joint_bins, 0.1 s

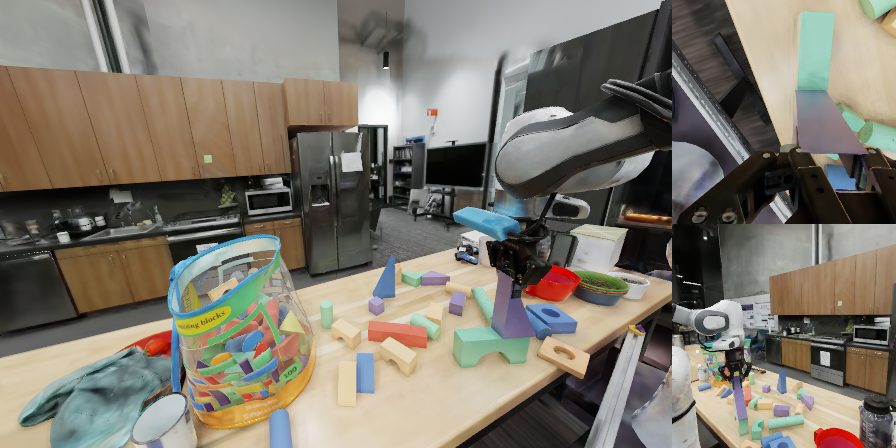R joints -31 -63 44 -172 42 111 98, 258 31 191, -1 0 -100, 83 -55 -1, 29. Camera 113 560 475, 80 -54 -27, -57 -82 -7

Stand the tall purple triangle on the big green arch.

128 128 128 128 128 128 128 0
